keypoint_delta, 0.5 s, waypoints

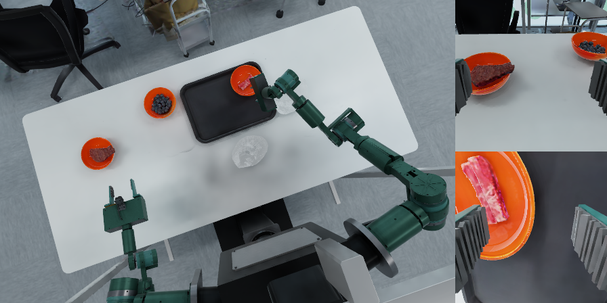R 127 1191 397, -14 94 30, 41 33 -85, 56. L -425 1078 -23, -29 36 89, 95 0 31, 80. Camera 1296, 0 99 11, 100 0 0

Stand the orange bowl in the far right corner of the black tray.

R507466488493495514506505487 L500500500500500500500500500
